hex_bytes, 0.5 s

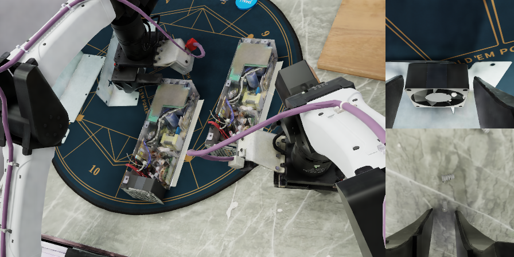R 3 686 260, -26 97 2, 12 1 99, 21. L -353 679 555, -15 99 2, -15 0 -99, 72. Camera 701, -27 83 48, 95 31 0

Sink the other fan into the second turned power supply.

86081375C7FF800800C418097FF7FF7FA7FA7FF84B
